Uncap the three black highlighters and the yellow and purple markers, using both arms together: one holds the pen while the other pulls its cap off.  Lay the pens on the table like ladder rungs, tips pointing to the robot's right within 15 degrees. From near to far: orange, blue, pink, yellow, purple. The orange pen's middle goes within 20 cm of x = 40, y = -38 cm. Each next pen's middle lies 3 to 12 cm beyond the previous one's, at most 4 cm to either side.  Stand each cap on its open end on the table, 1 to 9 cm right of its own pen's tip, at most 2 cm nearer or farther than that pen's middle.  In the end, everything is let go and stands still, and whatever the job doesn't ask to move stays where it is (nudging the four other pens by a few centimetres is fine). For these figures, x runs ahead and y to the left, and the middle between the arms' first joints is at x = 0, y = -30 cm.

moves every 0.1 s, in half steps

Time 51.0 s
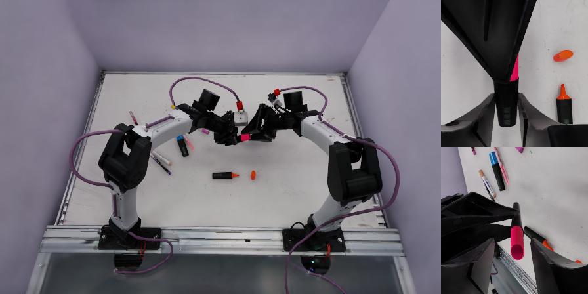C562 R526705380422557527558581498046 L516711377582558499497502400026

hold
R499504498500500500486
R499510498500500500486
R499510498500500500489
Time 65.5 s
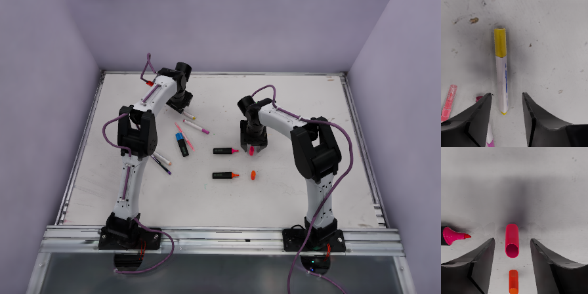C562 R533732379501599514600500498045 L461729424480593532554483583037

L504538499
L503536497
L504534499
L504528499
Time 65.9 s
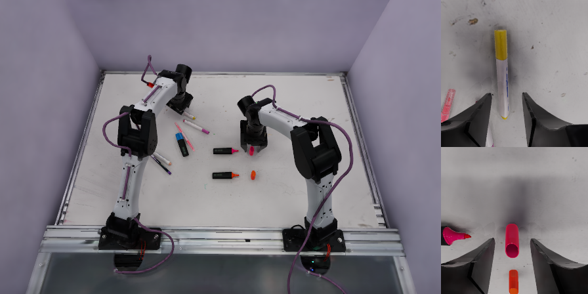C562 R533732379501599514600500498045 L461731424480592533554482583037

L504526499
L503524497
L503522495
L501524496
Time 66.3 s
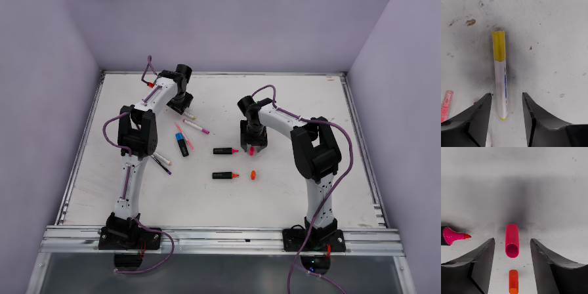C562 R533732379501599514600500498045 L461731424480592533554482582037

L501524496
L501520496
L501512497
L502504499
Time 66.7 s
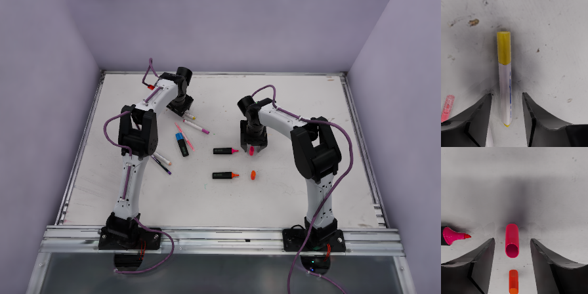C562 R533732379501599514600500498045 L461734423480593532554484583037

hold
hold
hold
hold
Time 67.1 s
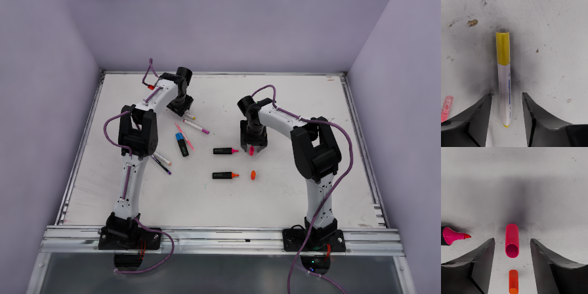C562 R533732379501599514600500498045 L461734424480593532554483583037

R500496500 L498500501500500500463
R500492500 L500504500500500500463
R500478500 L500504500500500500476
R501464502 L500504500500500500490
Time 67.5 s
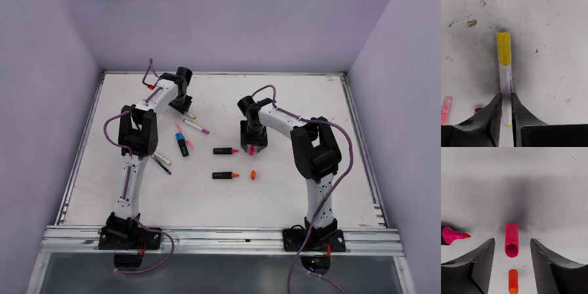C562 R533732378501599513600499498045 L461734424480593532554483583011

R499442503 L499494498500500500490
R496422508 L499484498500500500490
R495410512506500513526 L499456498
R500406513507500523526 L499428498
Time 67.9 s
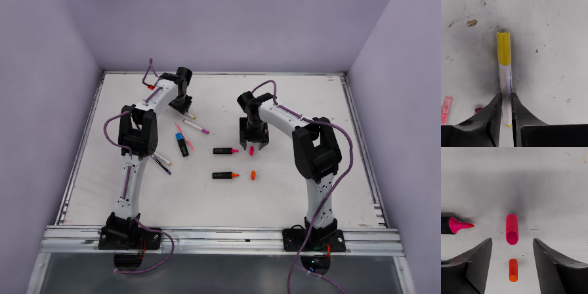C562 R533727379501599511600500498061 L461734424480593532554483583011

R504402513510500537520 L504424494501512504490
R507398523514500548500 L513430494504522505490
R505400528516500556500 L519450481501536510490
R502410525515498558500 L527448474504548511490
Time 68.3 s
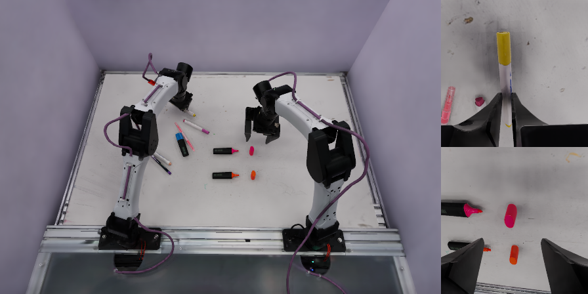C562 R537716381483597515598518494071 L462730423480593532560485579011

R499422521513496559500 L537442471506558513490
R494430521513494561500 L542434474513562513490
R493430523516494562500 L546422485518564509490
R492428526518494561500 L547424489521564508490
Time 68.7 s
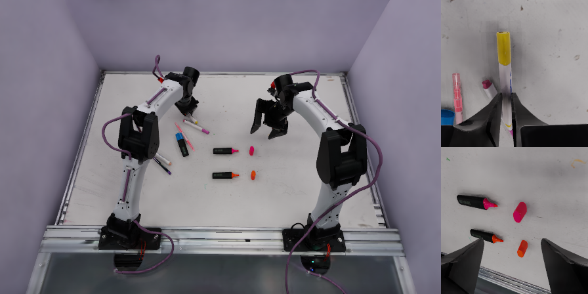C562 R540710384461590516591541491071 L467728417483592536579491561011

R492424528520494563500 L548426491521564506490
R490424528522494562500 L549432488520564504490
R491426524523496564500 L551434490522564503490
R490428522523496564500 L553434487521564501490
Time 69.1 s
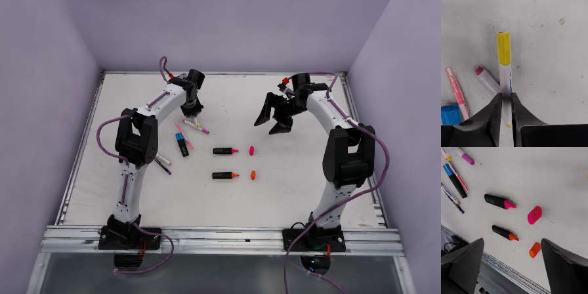C562 R542706388440577520577563490071 L472726413489590543593493537011

R489428518523496558500 L555432488523566501490
R487426519523496551500 L558432490525566498490
R485432513521496539500 L558432492526566496490
R483442507517496528500 L560434489526566496490
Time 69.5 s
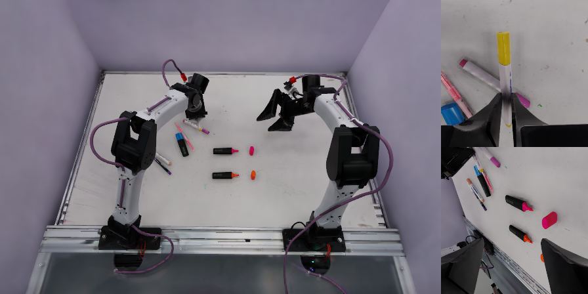C562 R542703390427564524564576492071 L478723410500587548599494510011

R486450502515496520500 L560434491525566494490
R490454501515496514500 L562434490527568493490
R492456501514496512500 L564434490527568493490
R494458500514496510500 L563436488527568491490
